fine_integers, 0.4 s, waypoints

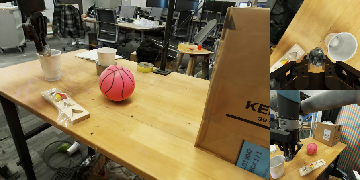R 454 228 156, 8 2 -100, 79 61 8, 23. Camera 115 -371 312, 76 48 -44, 56 -83 6
45385,22795,15608,13524,27614,871,2289

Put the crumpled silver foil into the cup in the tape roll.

53971,20197,17428,22566,20055,2681,0
